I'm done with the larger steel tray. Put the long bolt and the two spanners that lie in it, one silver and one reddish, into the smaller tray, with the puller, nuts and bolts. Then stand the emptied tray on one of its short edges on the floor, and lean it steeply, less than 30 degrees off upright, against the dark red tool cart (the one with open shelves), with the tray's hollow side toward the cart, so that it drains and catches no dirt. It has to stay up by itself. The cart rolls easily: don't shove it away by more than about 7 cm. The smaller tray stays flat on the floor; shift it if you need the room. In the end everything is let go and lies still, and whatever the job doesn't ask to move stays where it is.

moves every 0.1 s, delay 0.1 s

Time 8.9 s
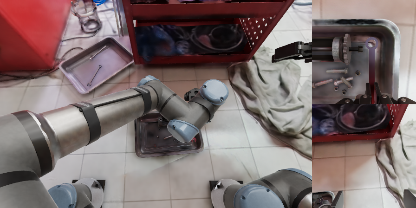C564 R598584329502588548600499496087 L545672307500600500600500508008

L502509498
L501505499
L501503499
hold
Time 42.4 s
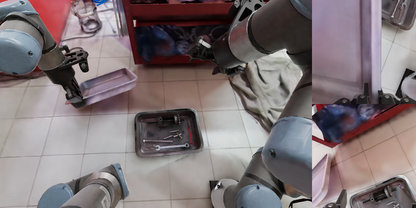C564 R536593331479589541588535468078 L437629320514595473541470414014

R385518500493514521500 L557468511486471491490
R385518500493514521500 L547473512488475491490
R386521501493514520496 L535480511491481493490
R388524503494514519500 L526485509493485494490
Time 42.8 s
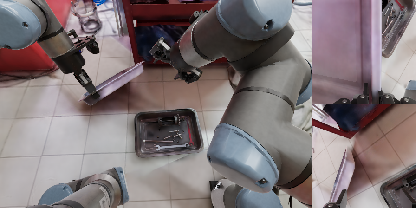C564 R509598332468586539576548456079 L452621322529590466558456431014

R402530507495511516495 L518490507496490496490
R415535511496509513490 L512493506497493497490
R436535513497506509500 L508496504498496498490
R453534513498504506500 L504497503499497499490
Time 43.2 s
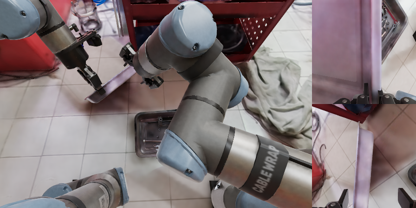C564 R485604334460583539564556447075 L457618323535587465562451440014

R469528511499502503500 L503499501
R479523509499501502504 L501499501
R487517506500501501505
R491513505500501501505
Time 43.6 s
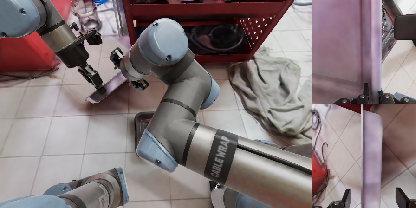C564 R475611337458582539560557445069 L457617324536586465563450441014

R495509503500500500505
R498506502
R499504501
R500502501
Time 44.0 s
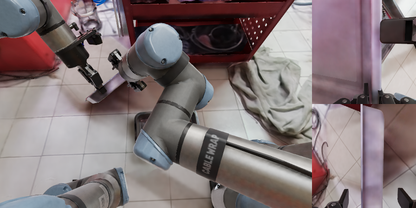C564 R474613338458582539560558444074 L458617324537586465563450441014

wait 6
R496507503
R493514506
R490519508500501500494
R489522509500501500494
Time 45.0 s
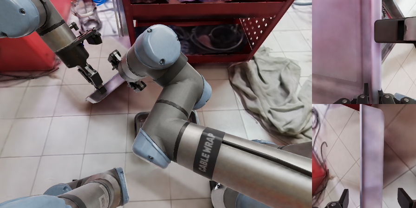C564 R473615338458582539560557444074 L457617324537586466563450441014

R490520508500501500492
R492517507
R494513505500500500495
R496509504
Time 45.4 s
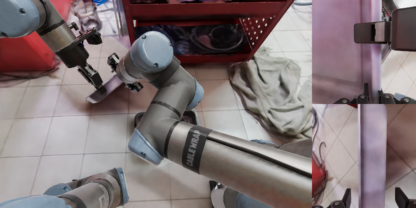C564 R471620340458582539560557444067 L457617324537586466563450441014

R498506502500500500460
R499504501500500500460
R499502500500500500460
R500501500500500500460
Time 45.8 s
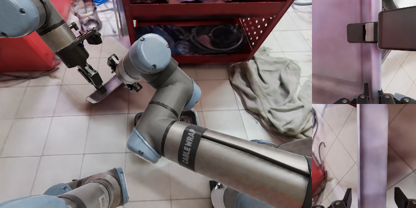C564 R470621341458582539560557444061 L457617324537586466563450441014

R500501500500500500460
R500500500500500500460
R500500500500500500460
R500500500500500500460
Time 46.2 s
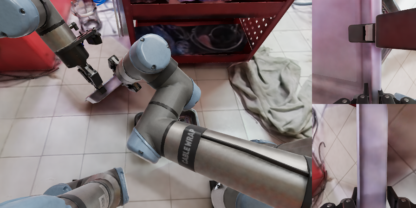C564 R470622341458582539560557444046 L457617324537586466563450441014

L501500500500500500527
L501500500500500500527
L496490504500500500527
L492480507500500500527
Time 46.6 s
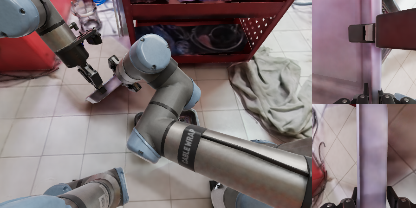C564 R470622341458582539560557444046 L457617324537586465563450441016

L480460513500500500522
L468443516500500500506
R502490498498500498490 L458436512
R504479496496500496490 L452434506
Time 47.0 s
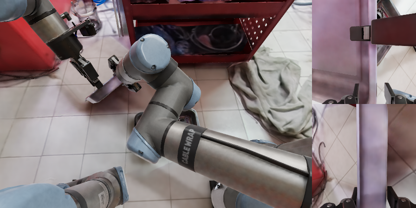C564 R470622341458582539560557444046 L454609326537586465563450441041

R513457497490502491490 L455444501
R522436498485505487490 L460454498
R540432513480513483490 L469466497
R557434526476520481490 L477475497
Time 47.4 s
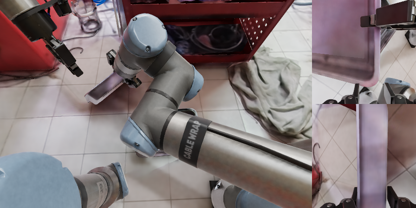C564 R472614341465587534563549439046 L443595327537586466563450441040

R572446541474528482490 L484483498
R581458551473533483490 L488488499
R587469558474536485490 L492493500
R590477562475538487490 L495496500
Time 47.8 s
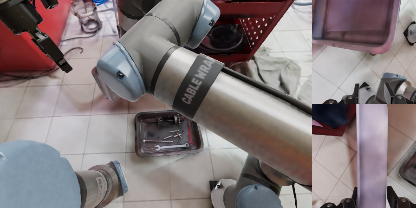C564 R488601349484597519554525419046 L439590327537586466563450441040

R590485564477539489490 L497498500
R590491565478540491490 L498499500
R581499559481536493490 L498500501
R573504553484533495490 L498500501
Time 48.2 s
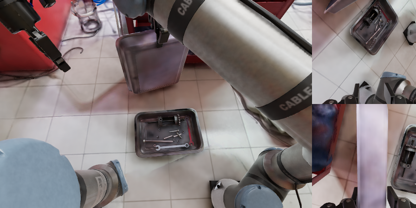C564 R509597364498600502526502404046 L438589327537586465563450441040

R554513539489524497490
R537520527492517498490
R522521516496510499490
R512519508498505499490
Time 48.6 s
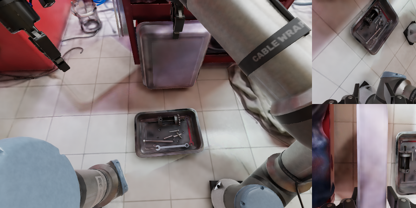C564 R524600374500600491504491400046 L438589327537586465563450441040

R506515504
R503512502
R501508501
R501505501
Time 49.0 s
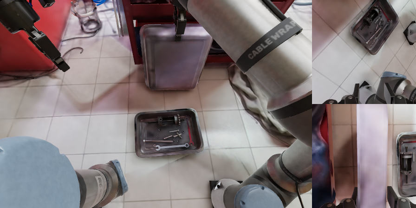C564 R526604376500599490501490401046 L438589327537586465563450441040

R500503501
hold
hold
hold
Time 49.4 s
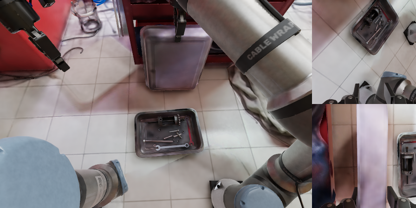C564 R526605376501599490501490401046 L438589327537586466563450441040

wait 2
R500499500500500500514
R500499500500500500509
R501501507501500501509
R501502514503501501509
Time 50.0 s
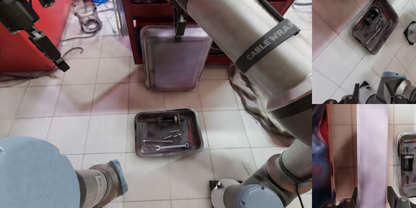C564 R526605376501599490501490401046 L438589327537586466563450441040

R500502523506500501514
R500502529509500501500
R499500532513500500510
R499498533516500500510
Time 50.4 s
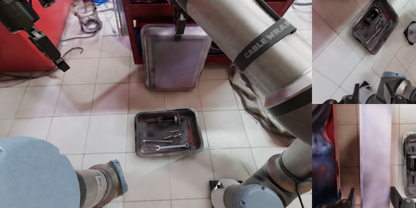C564 R526606381500600494500494400056 L438589327537586466563450441040

R500497530517500500507
R499495527517500500505
R499493521513500501500
R499492516509500501500
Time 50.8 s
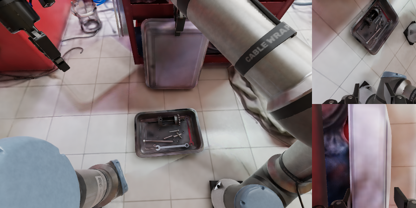C564 R526605388500600507500507400065 L438589327537586466563450441040

R499487510506500501500
R499482505503500500500
R499469498
R499457493
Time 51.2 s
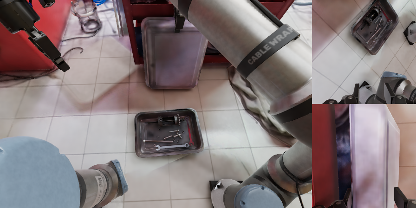C564 R526603391500599513500513401065 L438589327537586465563450441040

R499448478
R500442465
R500445455
R501450449
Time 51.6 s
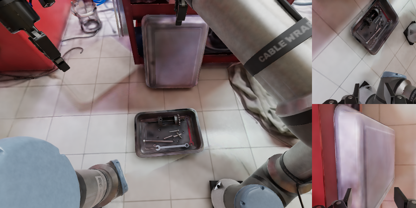C564 R526592387500599513500513401065 L438589327537586466563450441040

R501462456
R501473464
R501484476
R500491485
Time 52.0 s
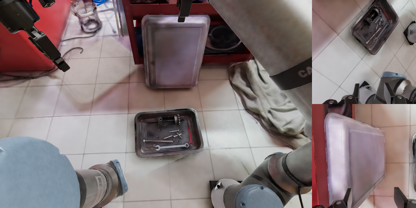C564 R526582377500599514500514401065 L438589327537586466563450441040

R500495491
R499497495
R499498497
R500499498
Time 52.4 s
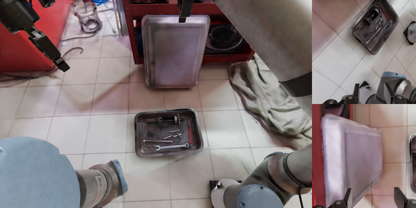C564 R526581374500599514500514401065 L438589327537586466563450441040

hold
hold
hold
hold
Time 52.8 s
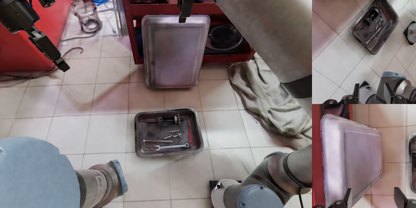C564 R526581374500599514500514401065 L438589327537586466563450441040

hold
hold
hold
hold
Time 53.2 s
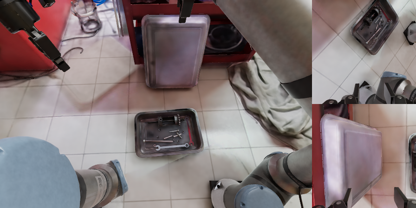C564 R526581374500599514500514401065 L438589327537586466563450441040

hold
hold
hold
hold
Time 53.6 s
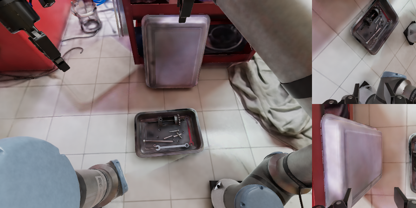C564 R526581374500599514500514401065 L438589327537586466563450441040

hold
hold
hold
hold
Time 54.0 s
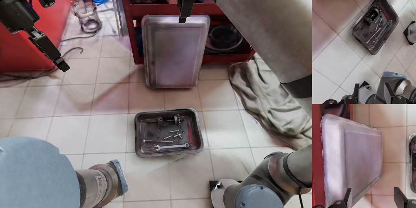C564 R526581374500599514500514401065 L438589327537586466563450441040

done
